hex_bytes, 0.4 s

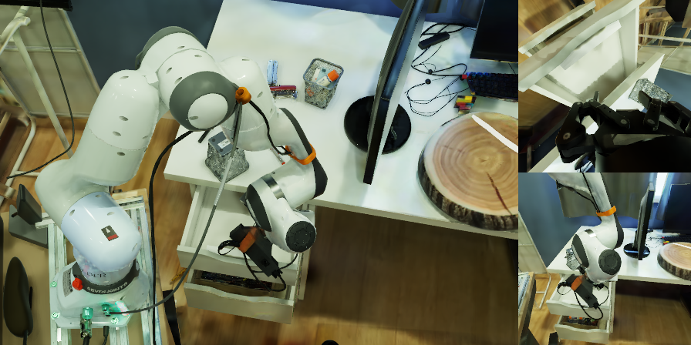R -4 1442 843, -26 75 61, -67 -59 45, 88. Camera 1476, 0 83 56, 100 0 0

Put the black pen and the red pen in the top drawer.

5838568069329CA52C002
